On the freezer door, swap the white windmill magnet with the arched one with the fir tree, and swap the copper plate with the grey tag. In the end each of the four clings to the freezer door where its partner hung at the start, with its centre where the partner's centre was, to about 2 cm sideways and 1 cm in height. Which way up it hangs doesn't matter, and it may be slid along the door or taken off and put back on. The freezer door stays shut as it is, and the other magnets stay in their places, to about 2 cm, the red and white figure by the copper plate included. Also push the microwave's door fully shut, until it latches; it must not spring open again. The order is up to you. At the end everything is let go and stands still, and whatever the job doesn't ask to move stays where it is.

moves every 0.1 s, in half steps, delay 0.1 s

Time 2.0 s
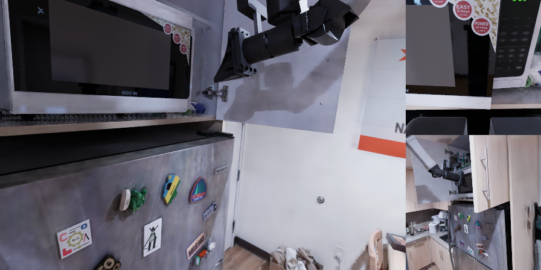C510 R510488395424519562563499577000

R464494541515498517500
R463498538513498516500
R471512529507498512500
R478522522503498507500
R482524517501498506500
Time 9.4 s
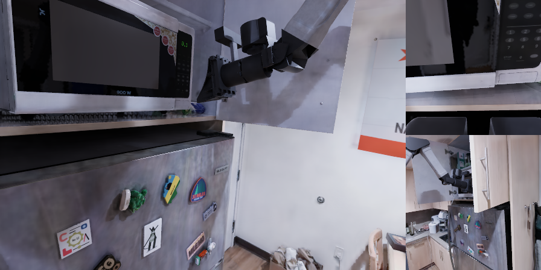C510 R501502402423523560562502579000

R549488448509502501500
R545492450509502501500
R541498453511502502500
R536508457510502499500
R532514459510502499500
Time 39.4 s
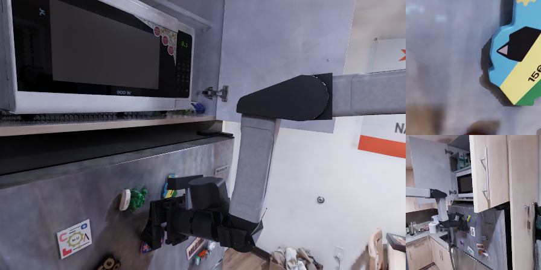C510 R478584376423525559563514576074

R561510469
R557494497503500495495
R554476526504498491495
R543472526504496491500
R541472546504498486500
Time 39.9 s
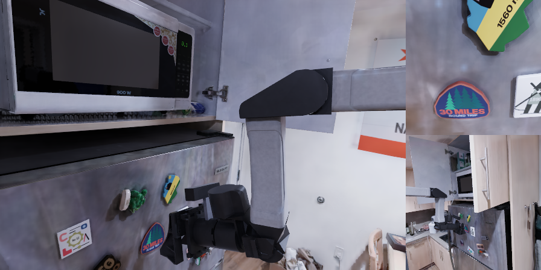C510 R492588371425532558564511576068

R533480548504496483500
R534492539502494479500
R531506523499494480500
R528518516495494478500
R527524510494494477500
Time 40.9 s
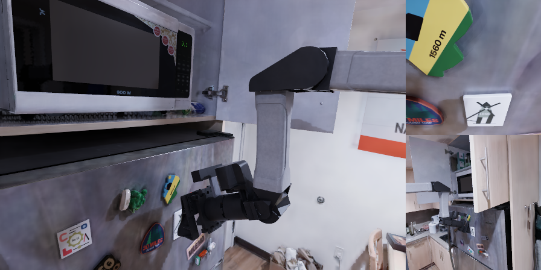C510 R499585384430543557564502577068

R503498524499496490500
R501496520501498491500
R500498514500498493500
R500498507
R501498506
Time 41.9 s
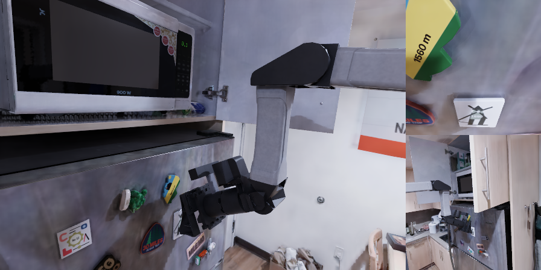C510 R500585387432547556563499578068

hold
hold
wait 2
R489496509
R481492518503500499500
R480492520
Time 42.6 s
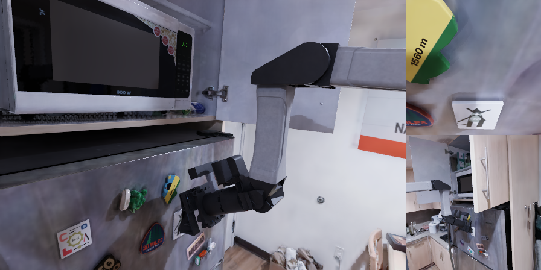C510 R499585388432547556563498578068

R486496517
R493502510
R496506509
R497506508
R497504508
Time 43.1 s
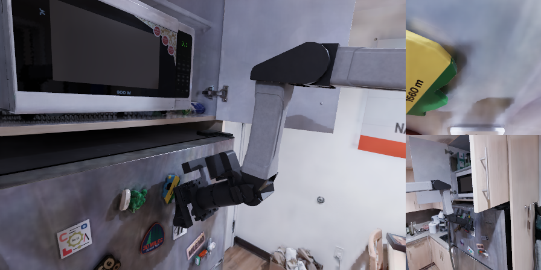C510 R494582392431546556562498578068

R496504507
R497504505
R498504503
R498504503
R502506501
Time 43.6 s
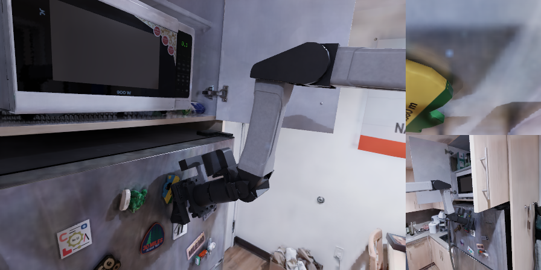C510 R493582394431546556562498578068

R502504501
R503506499
R504506498
R503504499
R503504499
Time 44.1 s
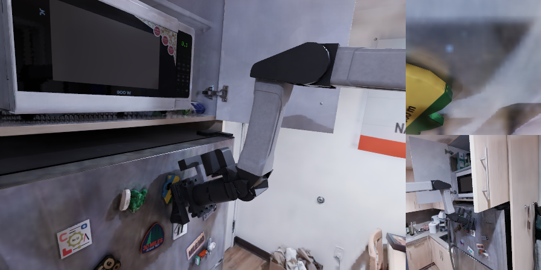C510 R493582394432546556562497578068

R503504499
R503504499
R503504499
R503504499
R503504499
R503504499
R501504498
R503504499
R503504499501500498473
R503504499501500498473
R501504498501500498485
R501502498501500498492
R501502498501500498492
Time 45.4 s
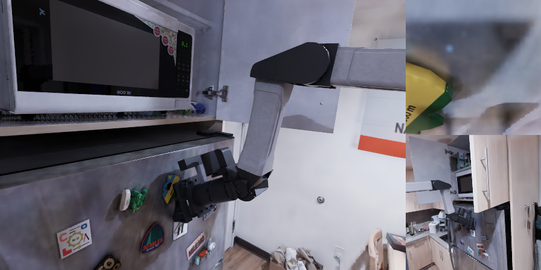C510 R493582394432547556562497578050

R501502498500500500492
R514512490498500496490
R525522480494500494490
R543526464498500496490
R562526450500500500490
R570536455489512502490
R556526480481524511490
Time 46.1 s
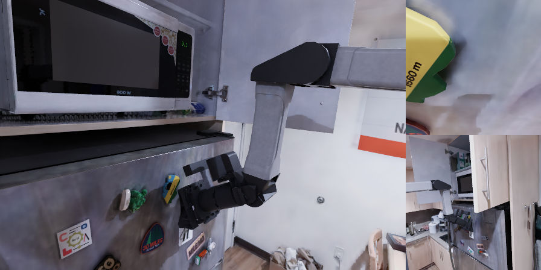C510 R499586389433550555562497579049

R533510512478536522490
R534512520474544526490
R540524519469548525490
R542532513465548525490
R542542509461548522490
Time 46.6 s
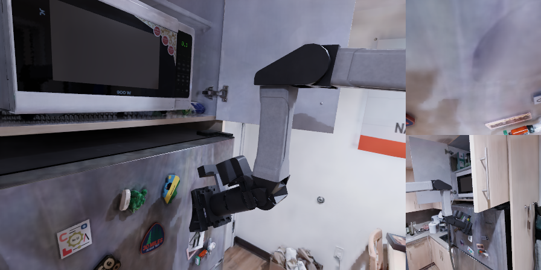C510 R505588391439552560575512565049

R544552505461548520490
R545558501457548517490
R549562499456548516490
R549562499456548516490
R549564499456548516490
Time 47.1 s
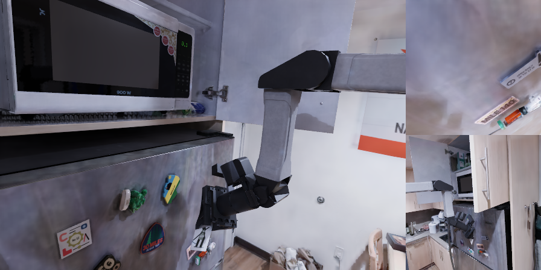C510 R510592395448558563585532540049

R549564499456548516490
R547564498454548515490
R547566495454548515490
R548566493454548515490
R549566487452546514490
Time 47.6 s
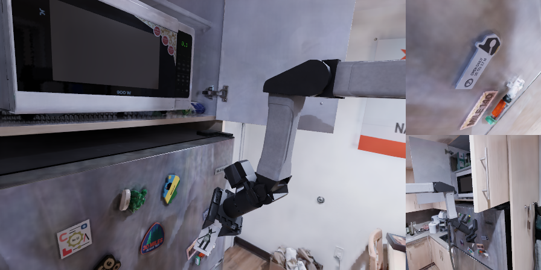C510 R516597400458566562588547509049

R552568484452546514490
R551568481452546514490
R548566481451546516490
R546566478450544517490
R543564478452544519490
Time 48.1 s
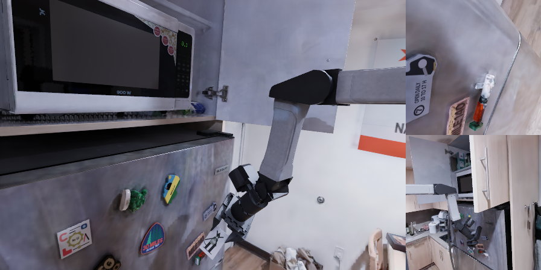C510 R523604404468575557581553476049

R541564477452544519490
R540564476452544519490
R537564477450544517490
R536564478449544519490
R534562477452542519490
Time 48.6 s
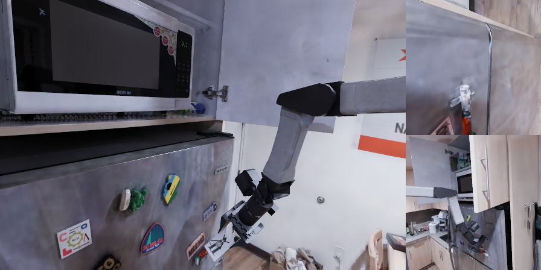C510 R528610408472583548565553446049

R530558472454540515490
R526554467458534513490
R518550466463528512490
R514546468467524510490
R513544473470522509490
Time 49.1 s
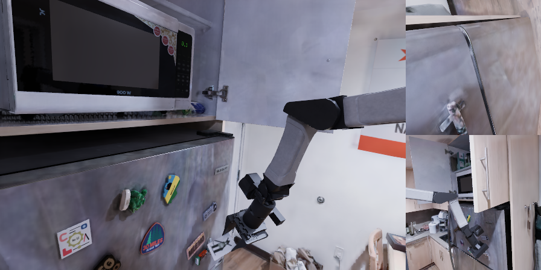C510 R531614410473588538549547426049

R514542476471522507490
R514542476471522507490
R515540469474518507490
R514538464478514505490
R516538458482510502490
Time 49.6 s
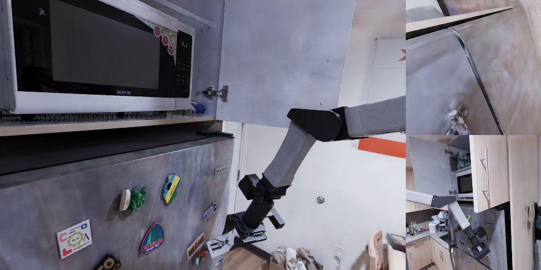C510 R531616413473590533540542419049

R514536461484508502490
R511534464487506501490
R512532467489506502490
R510528471490506501490
R506518480493504500490
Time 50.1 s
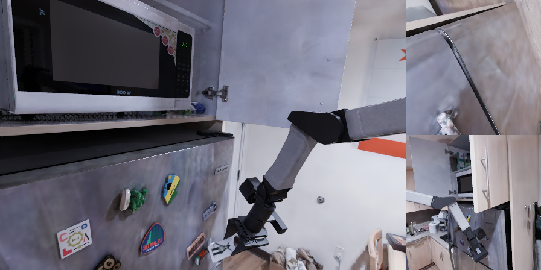C510 R532619410473592530537538416049

R503506492
hold
R498496503
R498496503
R498496503
R498496503
R498496503
R498496503
R498498503
R498498503
R498498503
R490494512508498496490
R480490520514498490490
R481490521515498488490
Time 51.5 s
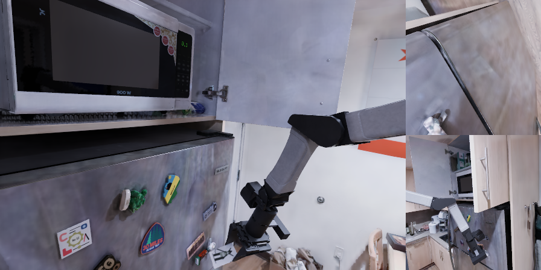C510 R533621407474593527536536414049

R476486530519500489490
R472482532520498487490
R478482533518500490490
R479480536520500492490
R481480536518500490490
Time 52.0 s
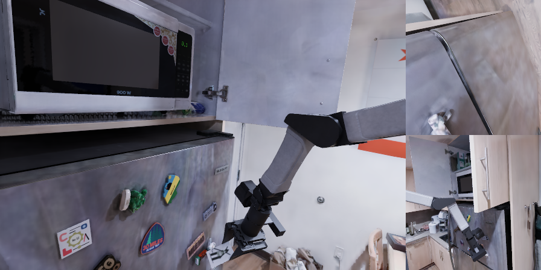C510 R530620409479592532539538416049

R481482533518500490490
R478478533518500495490
R479480529515500495490
R482480527514500497490
R481478528513500499490
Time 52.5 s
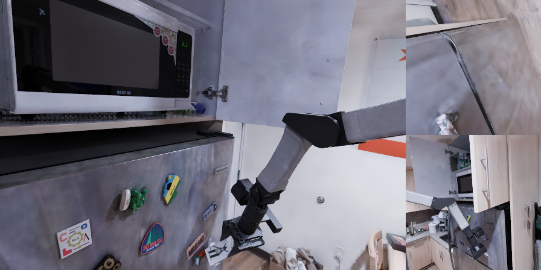C510 R529620411482591536540541418049

R481478528513500499490
R481478528513500499490
R481478528512500500490
R481478528512500500490
R480478527512500500490
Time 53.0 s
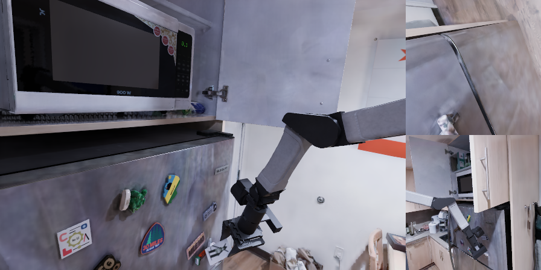C510 R529620411483591537540541418049

R482480524510500499490
R484484521510498499490
R490488515507500500490
R497494508
R501496506
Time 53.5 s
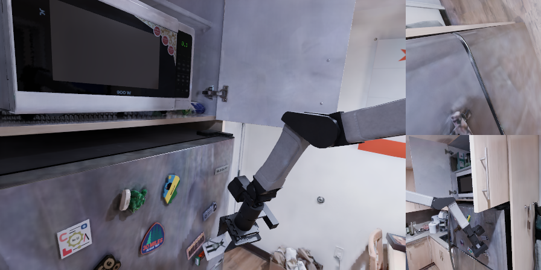C510 R527618414483590541540544420049

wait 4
R499498497495498504490
R498496496494496508490
R496494495492496512490
R494494491491494513490
R491494489488494514490
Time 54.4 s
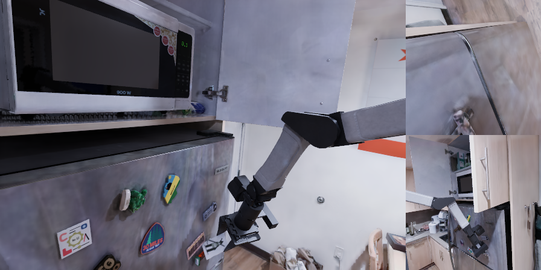C510 R526617414481589541540545420049

R493492488487494516490
R492492490486494517490
R493492488486494517490
R491490489488494518490
R492490487488494518490
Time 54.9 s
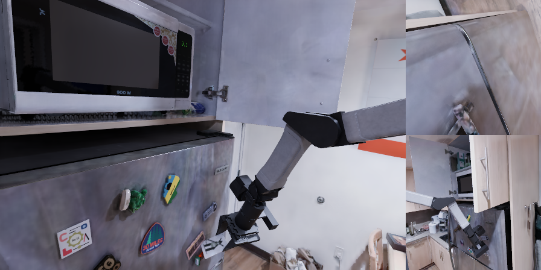C510 R525616413475589538539545419049

R492488487488492518490
R492488487488492518490
R492488487488492518490
R490488486488492518490
R490486486488492518490
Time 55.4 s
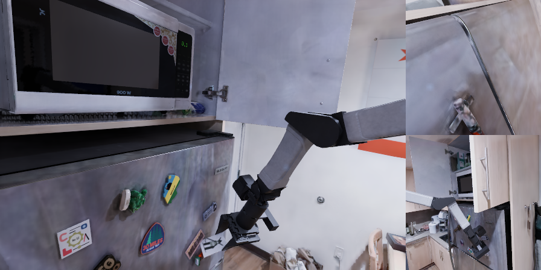C510 R524615412469589534537544418049

R490486486489492517490
R488486485489492517490
R488484485488492518490
R488484485488492518490
R489482488488492518490
